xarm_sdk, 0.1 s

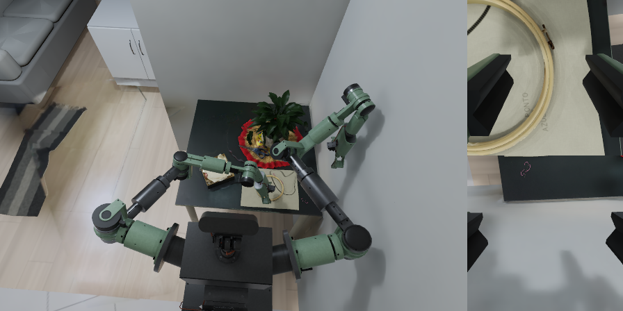R 403 -426 375, -1 0 -100, 100 -3 -1, 75. L 334 -189 54, -5 -37 -93, -99 13 0, 50. Camera -193 -21 1360, 51 3 -86, 7 -100 1
right.set_servo_cartesian([403.2, -426.5, 375.2, -179.5, 0.1, 88.6])
right.set_gripper_position(850)
left.set_servo_cartesian([334.2, -189.4, 54.0, -179.9, -22.0, -97.3])
left.set_gripper_position(559)

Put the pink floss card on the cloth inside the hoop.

left.set_servo_cartesian([333.9, -189.2, 67.8, -179.8, -21.9, -97.3])
left.set_gripper_position(564)
